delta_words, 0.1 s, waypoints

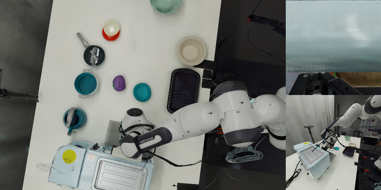R -81 1308 -260, -17 64 -75, -98 0 22, 79. Camera 1378, 1 100 6, 100 -1 0

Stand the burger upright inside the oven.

R right 1 down 1 away 3 tipleft 1 open 8
